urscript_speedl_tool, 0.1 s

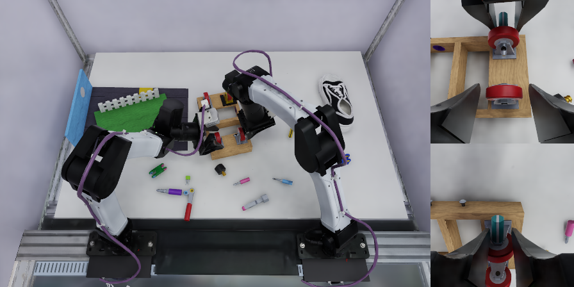R 94 877 525, 26 96 6, 25 -1 -97, 29. L -8 872 505, 91 35 21, 22 3 -98, 64. Camera 955, -2 88 48, 100 2 0

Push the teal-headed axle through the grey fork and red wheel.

speedl(in_tool([0.067, 0.002, -0.053, 0.00, 0.00, 0.00]), a=5) # right
rq_move(166) # right
speedl(in_tool([0.010, 0.009, -0.092, 0.00, -0.05, -0.07]), a=5) # left
rq_move(68) # left
